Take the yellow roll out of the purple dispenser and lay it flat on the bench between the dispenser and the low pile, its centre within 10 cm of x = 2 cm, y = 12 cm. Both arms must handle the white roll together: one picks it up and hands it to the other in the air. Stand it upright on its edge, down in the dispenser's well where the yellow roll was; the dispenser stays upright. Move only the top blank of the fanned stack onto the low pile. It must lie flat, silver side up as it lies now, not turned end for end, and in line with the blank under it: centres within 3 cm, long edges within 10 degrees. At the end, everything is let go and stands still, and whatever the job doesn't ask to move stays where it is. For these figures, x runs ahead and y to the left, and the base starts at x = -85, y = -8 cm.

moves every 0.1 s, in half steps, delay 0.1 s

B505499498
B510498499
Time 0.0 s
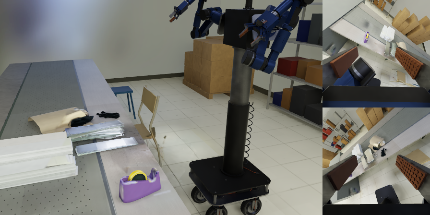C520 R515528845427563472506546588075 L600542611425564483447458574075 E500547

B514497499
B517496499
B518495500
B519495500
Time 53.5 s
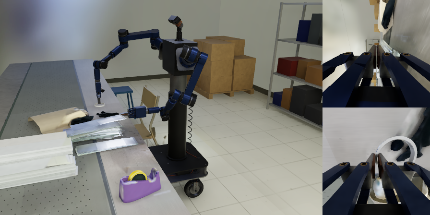C520 R366698830500600500530500405005 L423692748405501468501600501001 E500547

hold
L501502490
L509508463
L522516429499504502499
L536522400499506502499
L548520379497508501499
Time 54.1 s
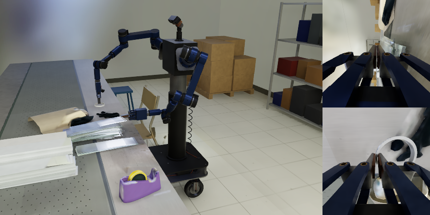C520 R366698830500600500530500405005 L427694735405499469499600501001 E500547

L560514370497510501499
L569504367498510499499
L575492375499512497499
L577484388499514496499
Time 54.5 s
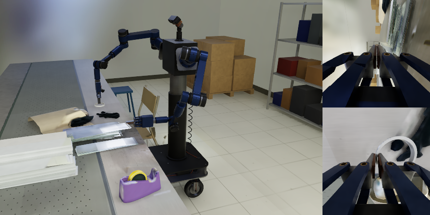C520 R366698830500600500530500405005 L441695709403499478498600501001 E500547

L574478406499512496499
L563476425499510496499
L548478448499508496499
L529486469
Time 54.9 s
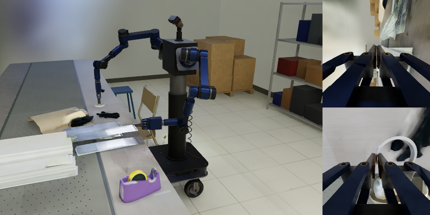C520 R366698830500600500530500405005 L454689693401502486502600501001 E500547

L512496489
hold
hold
hold
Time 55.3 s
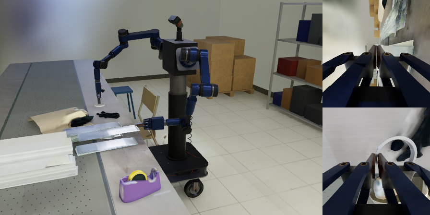C520 R366698830500600500530500405005 L455689692401502486502600501001 E500547

hold
L490524497501502496499
L476570490504502489499
L472576489504500489499
L485536495
L496506499
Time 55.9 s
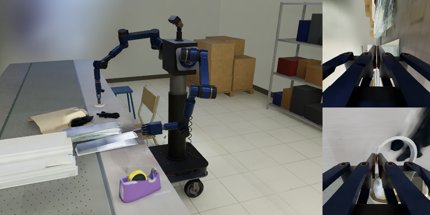C520 R366698830500600500530500405005 L451701691401509487509600503001 E500547

hold
hold
hold
L496500499500500485540
L492500498503500471540
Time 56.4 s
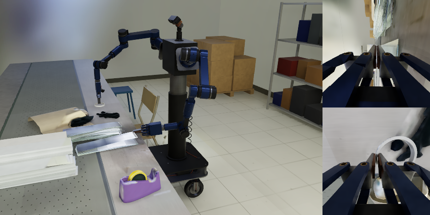C520 R366698830500600500530500405005 L451702691402514487513599504008 E500547

L492496493504500468540
L492494493503500465524
L495494494503500465511
L499496497504500468500
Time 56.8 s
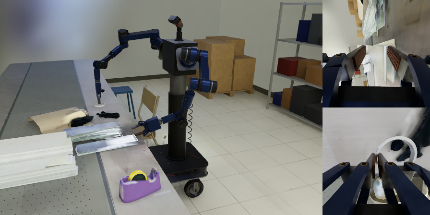C520 R366698830500600500530500405005 L450702691410542488541591507050 E500547

L506498500504500468500
L510500503504500468500
L508486502503500471500
L506474502503500476500
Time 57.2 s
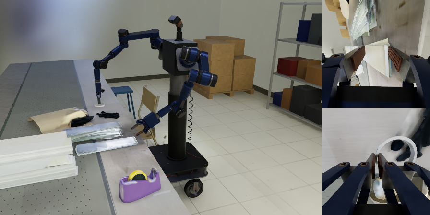C520 R366698830500600500530500405005 L452701691421560489560580508051 E500547

L506472500505500478500
L503470499503500482500
L501468498500500485500
L500470500502500488500
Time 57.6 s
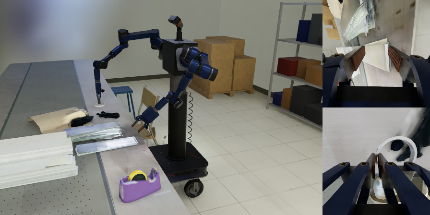C520 R366698830500600500530500405005 L454696692430571491571570510051 E500547

L500470500502500488500
L501470498502500488500
L500478500502498492500
L498490499
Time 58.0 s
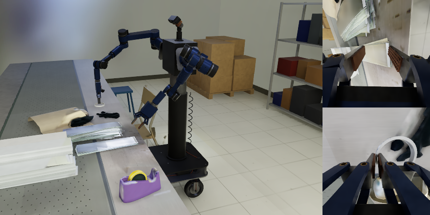C520 R366698830500600500530500405005 L454691692437577492576564511051 E500547

hold
hold
hold
E620500
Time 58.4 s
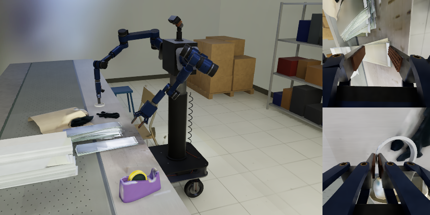C520 R366698830500600500530500405005 L454690692437577492576564511051 E506547

E620500
E579500
E522500
hold
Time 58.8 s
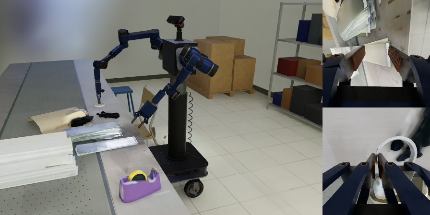C520 R366698830500600500530500405005 L454690692437577492576564511051 E524547

hold
L500504479498496499500
L500514415500480494500
L502518337504460493500
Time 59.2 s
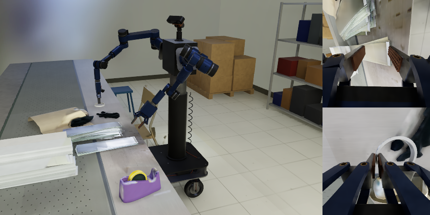C520 R366698830500600500530500405005 L454692685439578488577562516051 E524547

L504504272507442495500
L508474230507430501500
L513438219512424511500
L517406233514424520500
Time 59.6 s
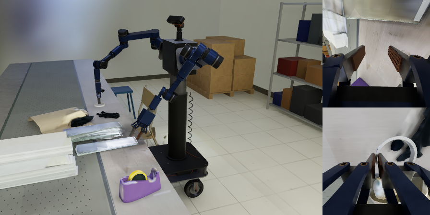C520 R366698830500600500530500405005 L456688633450580468558559556051 E524547

L521388268512432526500
L519396325509448526500
L513430394504470517500
L504472459502488507500
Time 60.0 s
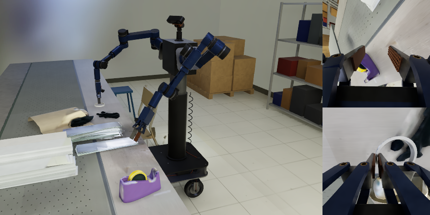C520 R366698830500600500530500405005 L460669595452575454522561576051 E524547

L499494492
hold
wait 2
L504506493503496500500
L514522475513488503500
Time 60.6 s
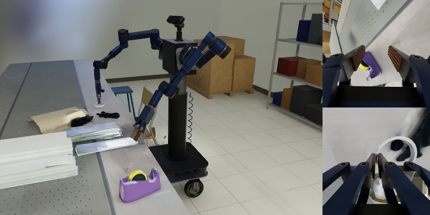C520 R366698830500600500530500405005 L460669593453576455518559579051 E524547

L524540452523476510500
L535550427532464515500
L538550411538456520500
L536538399537452527500
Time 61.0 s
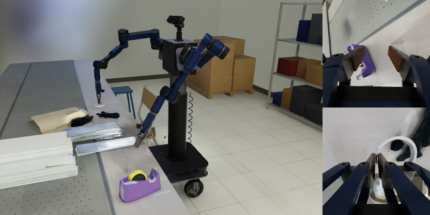C520 R366698830500600500530500405005 L466678577453579462487537592051 E524547

L531522392535452530500
L528504389531454535500
L524490394525460535500
L520478405518466531500
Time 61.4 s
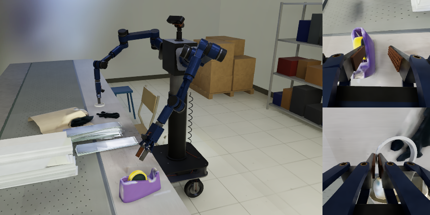C520 R366698830500600500530500405005 L471677555444574462452508587051 E524547

L515476428513476525500
L510484458508488515500
L506496484502496504500
hold
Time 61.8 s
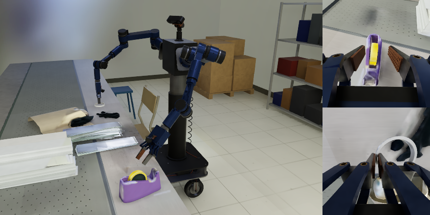C520 R366698830500600500530500405005 L472674547441571461445499583051 E524547

hold
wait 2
L501520496500502500500
L504564490500506500500
L509598492500510500500
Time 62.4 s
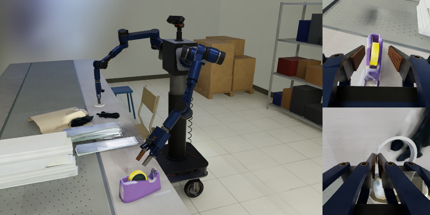C520 R366698830500600500530500405005 L472680546440570462446499584051 E524547

L513586498500508500500
L507544501
L503510500
hold
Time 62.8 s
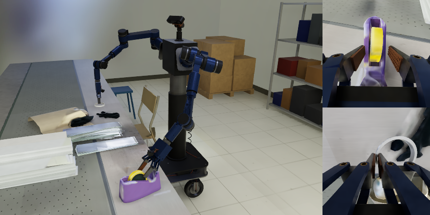C520 R366698830500600500530500405005 L474691546439570464449499586051 E524547

hold
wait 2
L500500500500500500460
L500500500500500500460
L500500500500500500460
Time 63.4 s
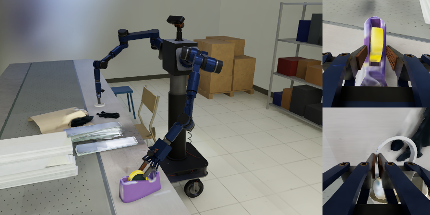C520 R366698830500600500530500405005 L474691546439570464449499586024 E524547

L500500500500500500477
L500500500500500500477
L500500500500500500477
L500488500
L500478500
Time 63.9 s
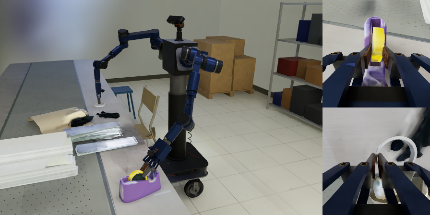C520 R366698830500600500530500405005 L474690546439570464449500586024 E524547

L500472500
L500470500
L498470499
L500470497
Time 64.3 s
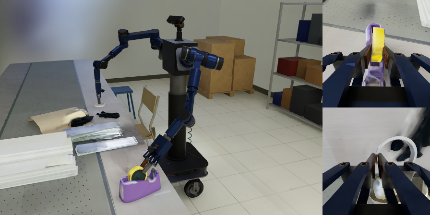C520 R366698830500600500530500405005 L474684546439570465450499586024 E524547

L500480500
L500480500
L500474500
L500470497
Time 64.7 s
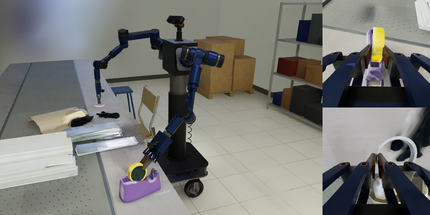C520 R366698830500600500530500405005 L474678546439570465450499586024 E524547

L500472497
L500470500
L500470500
L500480500
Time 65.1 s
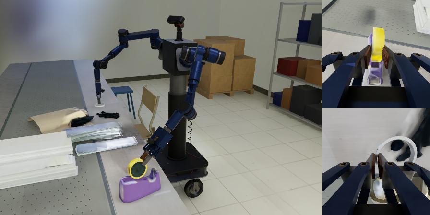C520 R366698830500600500530500405005 L474673546439571464449499586024 E524547

L500482500
L500476500
L500470497
L500470497
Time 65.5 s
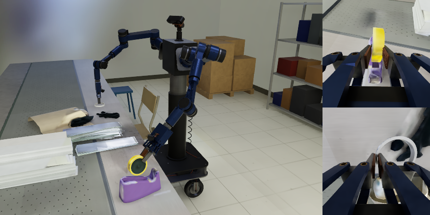C520 R366698830500600500530500405005 L474669546439571464449500586024 E524547

L500470500
L500470500
L499482499
L500494500
